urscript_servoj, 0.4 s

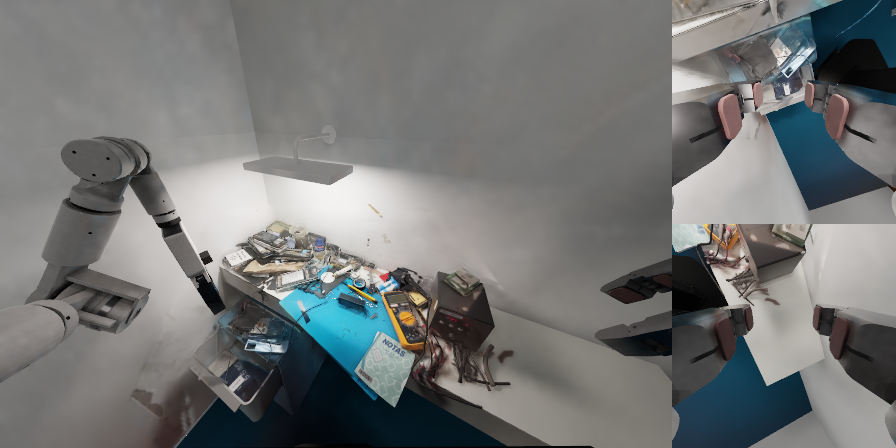R joints 75 27 -12 -101 124 123 1, 264 -511 269, 33 -2 -94, 62 -74 23, 101. L joints -151 -70 119 -107 -75 138 -19, 456 380 66, -2 -10 -99, -76 -65 9, 76. Torso joints 97. Base. Camera 53 -1 580, 87 -1 -50, 0 -100 0
servoj([1.3155, 0.4718, -0.2065, -1.7543, 2.1631, 2.1433, 0.0136]) # right
rq_move(0) # right
servoj([-2.6424, -1.2289, 2.0765, -1.8745, -1.3081, 2.4036, -0.3345]) # left
rq_move(66) # left
set_torso([0.097])
set_base([0.000, 0.000, 0.0000])

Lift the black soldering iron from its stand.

servoj([-2.6443, -1.2416, 2.0779, -1.8788, -1.3130, 2.3816, -0.2908]) # left
rq_move(106) # left
set_base([0.000, 0.000, 0.0001])
